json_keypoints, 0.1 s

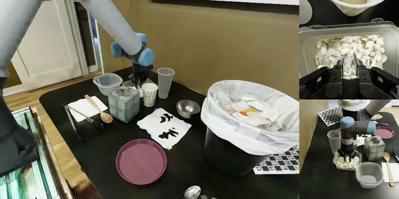R 633 171 57, 0 0 -100, -99 13 0, 21. Camera 133 -492 528, 55 61 -57, 76 -64 5
{"arm": {"points": [633.6, 170.9, 176.9, 653.6, 168.1, 56.8, 612.8, 173.3, 56.9]}}

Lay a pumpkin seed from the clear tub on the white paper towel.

{"arm": {"points": [634.5, 171.1, 174.9, 654.3, 168.1, 54.8, 613.6, 173.1, 55.0]}}
